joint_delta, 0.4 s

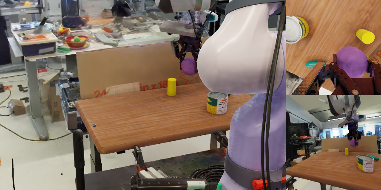R joints -8 30 -3 -104 0 134 44, 636 -132 102, -1 -2 -100, 81 59 -2, 54. Camera -579 413 581, 88 -27 -40, -29 -96 0

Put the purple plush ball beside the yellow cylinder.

R482523505520517501479460
